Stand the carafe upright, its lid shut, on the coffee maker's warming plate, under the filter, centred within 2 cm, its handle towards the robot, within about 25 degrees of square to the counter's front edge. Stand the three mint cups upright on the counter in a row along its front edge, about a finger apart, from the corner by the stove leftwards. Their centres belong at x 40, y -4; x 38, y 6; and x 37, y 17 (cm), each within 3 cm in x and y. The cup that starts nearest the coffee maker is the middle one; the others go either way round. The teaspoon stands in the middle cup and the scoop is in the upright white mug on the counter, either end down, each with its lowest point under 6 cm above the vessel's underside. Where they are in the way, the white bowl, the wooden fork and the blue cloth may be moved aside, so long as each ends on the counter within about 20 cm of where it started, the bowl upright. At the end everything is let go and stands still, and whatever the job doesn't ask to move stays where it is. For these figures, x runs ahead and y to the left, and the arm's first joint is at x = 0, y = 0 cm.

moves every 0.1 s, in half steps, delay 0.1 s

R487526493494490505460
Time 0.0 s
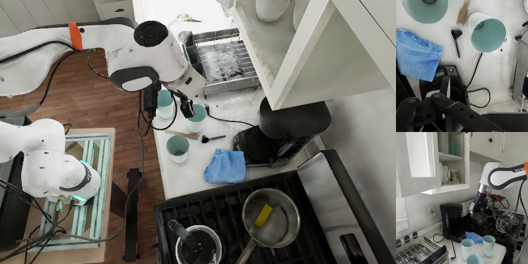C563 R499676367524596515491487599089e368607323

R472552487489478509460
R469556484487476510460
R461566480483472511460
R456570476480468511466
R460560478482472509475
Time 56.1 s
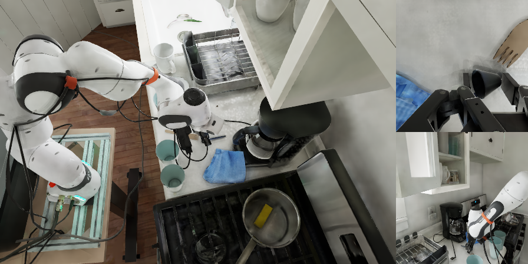C563 R512750368514599504468500595039e411616347

R497498500501500502466
R497498500500500500467
R497498500500500500467
R497498500498500501467
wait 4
R489452499498496504490
R482404496498490507490
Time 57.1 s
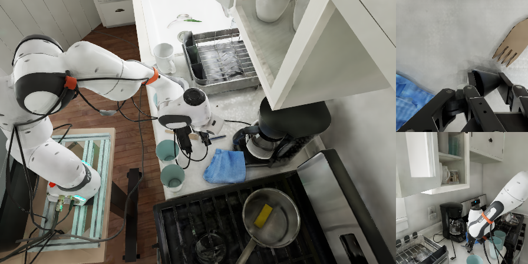C563 R512750368513599504468500595033e411615346

R464364500496478511490
R450338501498470514490
R436336500496462518490
R429344498495456519490
R429352498491454517490
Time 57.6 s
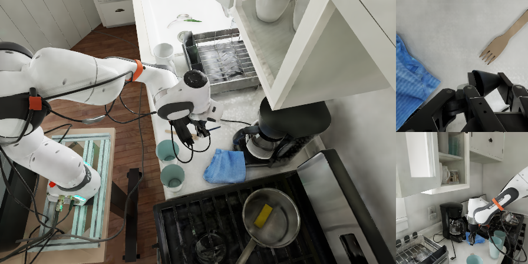C563 R504728367504600502451500587033e402609329

R430358499488450517490
R433364505484448515490
R435368508483446514490
R441384522480446511490
R443396535480446511490
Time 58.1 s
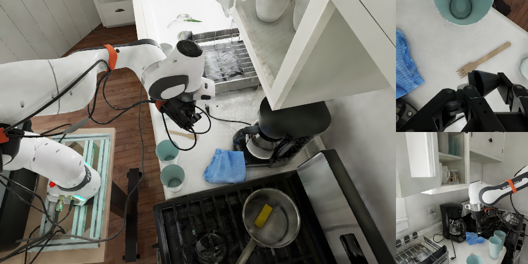C563 R489703366492599494427498568033e394608313

R450422555479450509490e497496535
R455440569478452507490e505494557
R471460564480462503490
R479478570480464503490
R485490578477466503490
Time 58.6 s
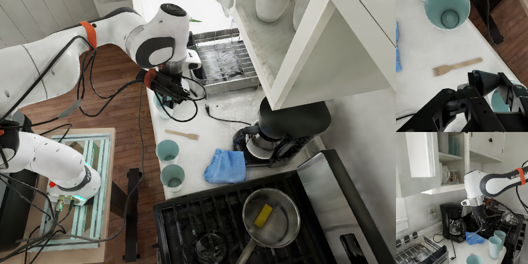C563 R477690375489598483410498544033e391607313

R486496585477466503490
R483498595477464503490
R483498601477464500490
R482498603478464502490
R481498605477464500490
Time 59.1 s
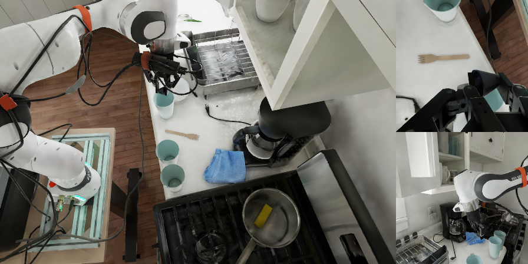C563 R470689388491595471403498524033e393607323

R479498606477464500490
R481500607477464500490
R481500607478464497490
R482502609478462497490
R481502607478462497490
